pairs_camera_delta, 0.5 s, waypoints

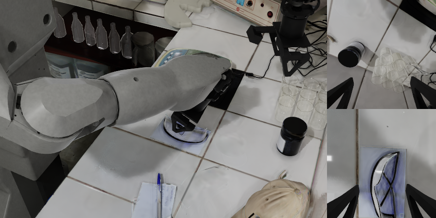R 48 31 1109, -37 53 76, 42 -64 65, 69. L 310 -121 1031, 0 71 70, -5 -70 71, 84. Base. Head 0 59. Camera 859, 0 -71 -70

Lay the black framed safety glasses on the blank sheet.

R: position x=-15 y=-33 z=-51 rotation rx=+0.2 ry=+0.0 rz=+0.3 grip=+1 | L: position x=+0 y=+0 z=+0 grip=+2 | base forward=+0 left=+0 turn_left=+0.0
